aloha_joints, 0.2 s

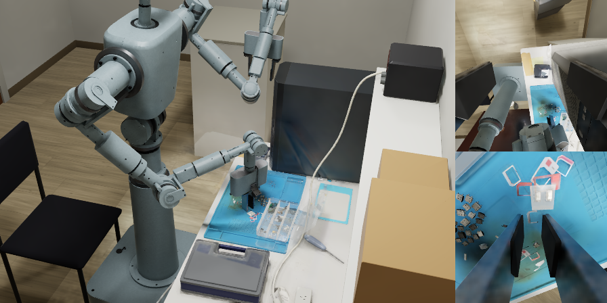R joints 135 -104 -131 -64 17 103 75, 374 9 6, -1 0 -100, -52 -85 0, 20. L joints 27 103 48 120 -103 138 -1, 267 484 312, -3 -2 -100, 100 -3 -3, 88. Camera 836 -1473 1315, -28 77 -56, 94 34 0
[0.466, 1.799, 0.843, 2.086, -1.806, 2.416, -0.014, 1.00, 2.361, -1.811, -2.278, -1.118, 0.292, 1.790, 1.309, 0.23]

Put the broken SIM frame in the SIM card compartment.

[0.466, 1.799, 0.843, 2.086, -1.806, 2.416, -0.014, 1.00, 2.363, -1.810, -2.280, -1.111, 0.292, 1.784, 1.305, 0.23]
